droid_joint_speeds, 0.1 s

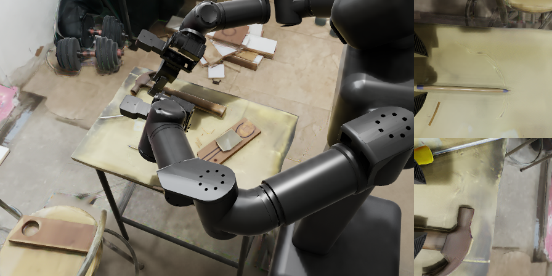R joints -59 -24 56 -77 -106 50 -62, 599 -89 60, 51 4 -86, 8 -100 0, 52. L joints -88 42 -100 -95 148 33 65, 488 141 61, 23 -1 -97, -5 -100 0, 39. Camera 178 687 1023, 17 -54 -82, -95 -30 0

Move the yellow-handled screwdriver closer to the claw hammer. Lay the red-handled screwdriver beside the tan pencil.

[0.02, -0.09, 0.11, -0.25, 0.29, 0.06, 0.38, 0.44, 0.28, 0.48, 0.22, -0.72, -0.16, -0.32, 0.16, 0.55]
